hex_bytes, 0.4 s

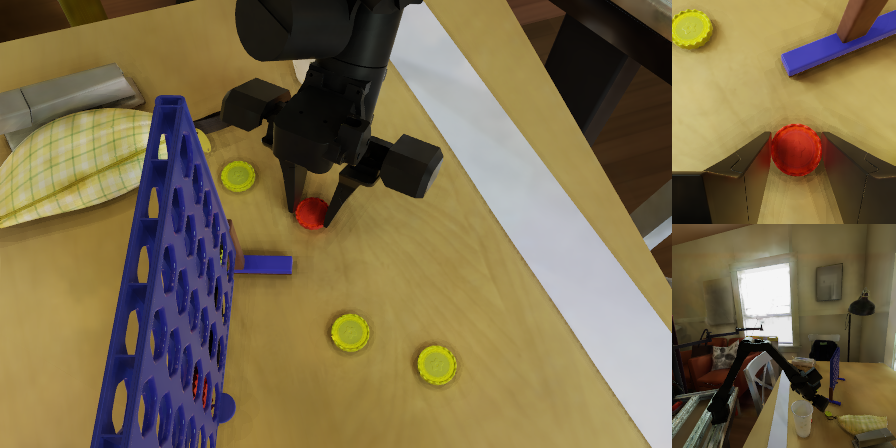R -23 518 282, -25 82 -51, -90 0 43, 30. Camera 532, 0 89 46, 100 0 0

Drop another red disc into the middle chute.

85F7CA78E75B88F791B6B
